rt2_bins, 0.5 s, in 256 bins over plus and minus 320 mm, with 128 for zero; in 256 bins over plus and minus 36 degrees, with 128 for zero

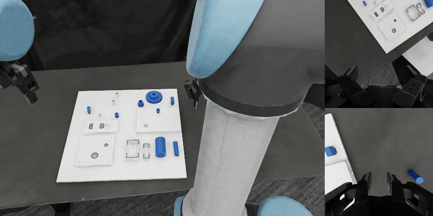R 459 -223 80, 1 0 -100, -36 -93 0, 30. L 331 250 321, 2 0 -100, -66 -75 -1, 85. Camera -130 2 726, 67 -10 -74, -15 -99 0

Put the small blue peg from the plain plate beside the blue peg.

0 135 167 124 128 128 128 166 128 128 128 128 128 128 0
